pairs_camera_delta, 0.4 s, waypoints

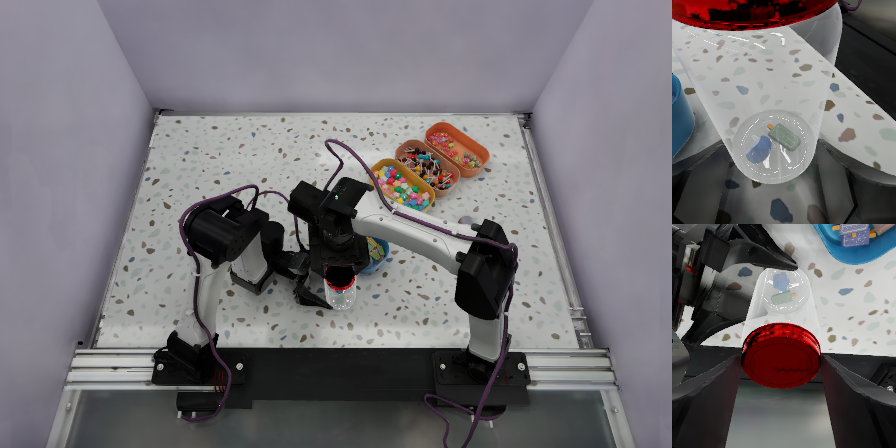R 8 96 898, -1 37 93, 99 -9 5, 64. L -2 160 1000, 91 38 -19, -42 80 -43, 71. Camera 974, 0 -48 -88

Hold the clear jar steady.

R: position x=-2 y=-3 z=+6 rotation rx=+1.2 ry=+2.6 rz=+5.2 grip=-10 | L: rotation rx=+0.2 ry=+0.0 rz=-0.2 grip=-6
